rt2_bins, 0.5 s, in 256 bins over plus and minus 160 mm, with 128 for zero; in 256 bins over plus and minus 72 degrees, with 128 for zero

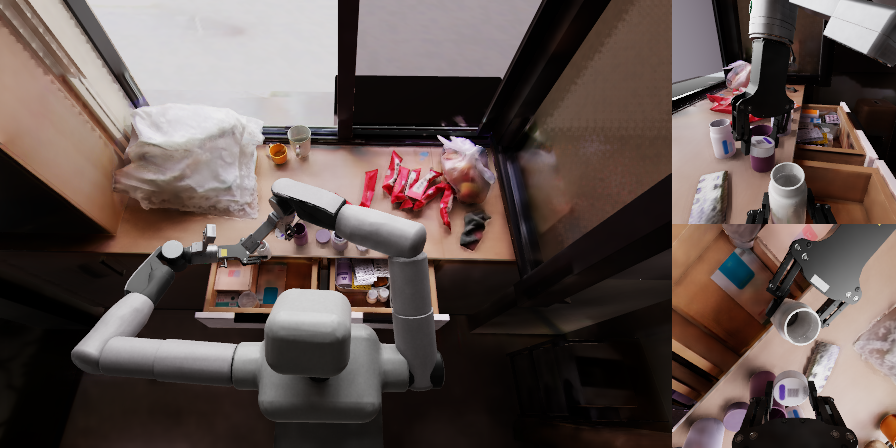R 417 148 272, 14 17 -98, 69 69 22, 40. L 366 213 235, 19 -95 -26, -98 -20 1, 43. Camera -86 -36 1298, 46 1 -89, 2 -100 0

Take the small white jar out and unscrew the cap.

0 129 131 107 128 128 128 255 147 140 128 128 128 135 255
